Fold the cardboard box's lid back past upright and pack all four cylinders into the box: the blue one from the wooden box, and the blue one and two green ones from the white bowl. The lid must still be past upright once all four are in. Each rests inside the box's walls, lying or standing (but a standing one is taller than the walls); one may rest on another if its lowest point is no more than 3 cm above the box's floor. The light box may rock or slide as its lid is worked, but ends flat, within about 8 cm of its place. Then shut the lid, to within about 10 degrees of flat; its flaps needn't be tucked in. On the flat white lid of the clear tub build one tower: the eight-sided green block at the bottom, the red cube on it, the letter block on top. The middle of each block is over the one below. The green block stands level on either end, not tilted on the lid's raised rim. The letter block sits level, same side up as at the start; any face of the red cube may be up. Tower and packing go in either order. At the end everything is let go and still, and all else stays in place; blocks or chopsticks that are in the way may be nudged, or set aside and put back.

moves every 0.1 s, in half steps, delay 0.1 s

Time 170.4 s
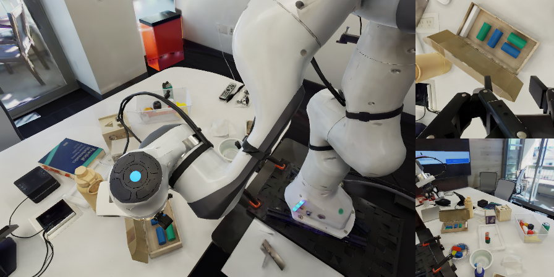C546 R464644319482591537576536447050e560515337

R487586414569432473500
R474606419570436467500
R463620423573440460500
R458630426574442456500
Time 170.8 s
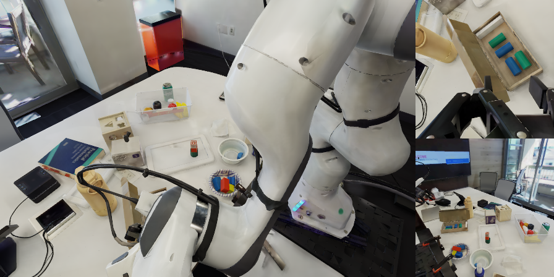C546 R466651308473575561591540491050e551522326

R453638431577446450500
R450642435578452447500
R445650440579458441500
R438658444582464439500
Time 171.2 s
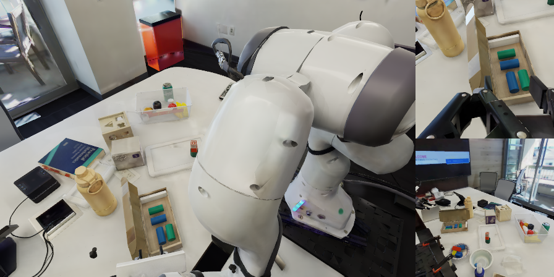C546 R461666300467552579594516529050e535542309

R431662457577472440500
R427666469573480443500
R435646489556488454500
R444622505542494464500
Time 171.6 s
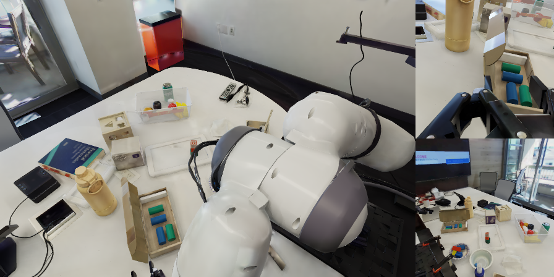C546 R453684295463528589588479543050e527572294

R464584507526500475500
R479552504514502480500
R491532496505504485500
R499522494502504488500
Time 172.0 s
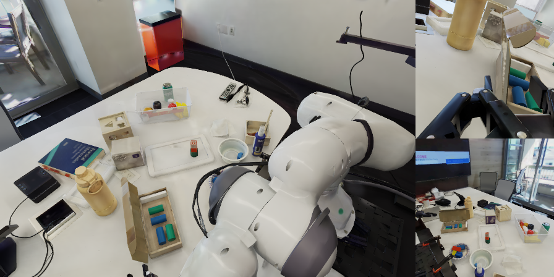C546 R446695297463518591585466541050e526592291

R505522495500502488500
R511526498500502488500
R514528503500502490500
R512524502499504494500
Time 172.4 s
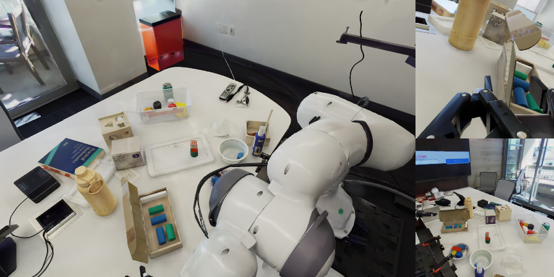C546 R445694296464518591584463541050e526594291

R510514502499504496500
R504506501
hold
R500496500
